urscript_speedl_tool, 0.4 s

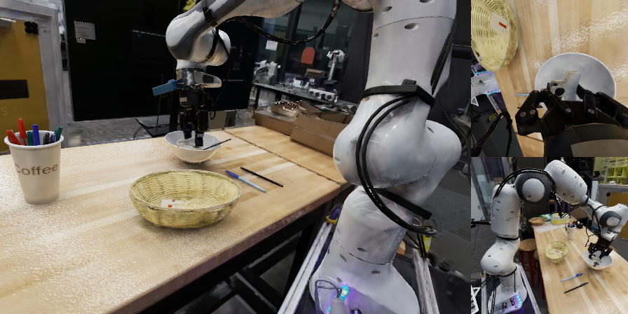R -84 284 774, 17 95 -27, -55 32 77, 67. Camera 350, 6 37 93, 99 -16 0

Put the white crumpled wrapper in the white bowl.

speedl(in_tool([0.000, 0.000, 0.002, 0.00, 0.00, 0.00]), a=5)
rq_move(176)
